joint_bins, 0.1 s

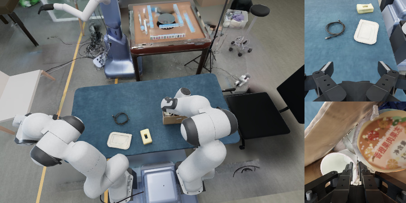R joints 25 3 -19 -150 27 153 -18, 432 -192 96, 2 19 -98, -70 -69 -15, 12. L joints 36 19 19 -112 -30 89 111, 348 547 197, 1 -71 -71, -100 -2 0, 85. Camera -101 -3 1233, 50 -3 -86, -11 -99 -3

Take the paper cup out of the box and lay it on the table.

128 128 128 128 128 128 128 36 128 128 128 128 128 128 128 255
